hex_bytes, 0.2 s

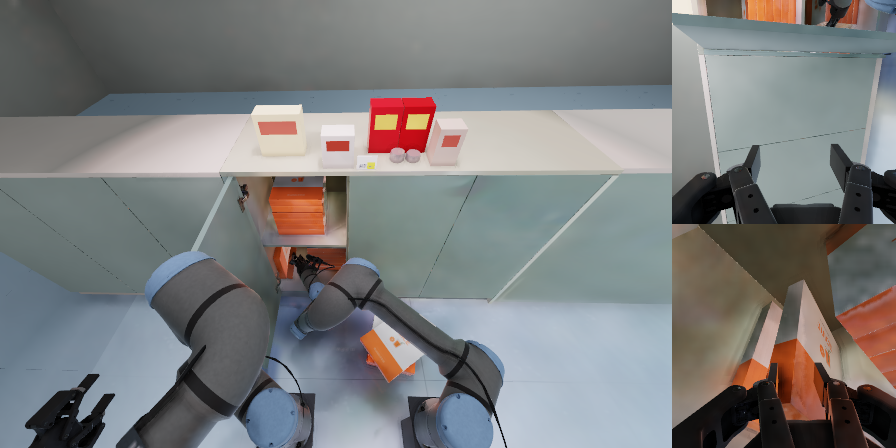R -231 1084 752, -43 30 85, 72 68 13, 36. L -505 605 97, -3 34 94, 1 94 -34, 65. Camera 876, -2 75 67, 100 3 0

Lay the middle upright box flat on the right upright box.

8428037D17EA80E820948800800800800800800421
